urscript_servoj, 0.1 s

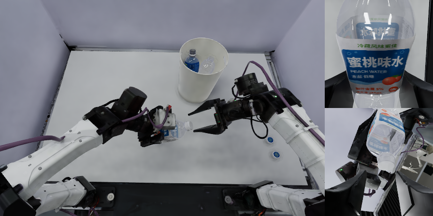R joints 19 78 69 -59 -50 89, 211 -73 259, -1 80 -60, -87 -31 -40, 49. L joints -40 75 58 -34 34 35, 204 40 164, 5 -75 -66, -100 -6 -1, 55. Camera -27 29 799, 47 0 -88, 2 -100 1
servoj([0.3240, 1.3626, 1.2047, -1.0374, -0.8679, 1.5470]) # right
rq_move(120) # right
servoj([-0.6971, 1.3162, 1.0082, -0.5871, 0.5856, 0.6149]) # left
rq_move(105) # left

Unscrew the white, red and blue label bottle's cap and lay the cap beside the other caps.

servoj([0.3575, 1.3650, 1.1504, -0.9766, -0.8531, 1.5912]) # right
rq_move(119) # right
servoj([-0.6971, 1.3162, 1.0082, -0.5871, 0.5829, 0.6149]) # left
rq_move(215) # left
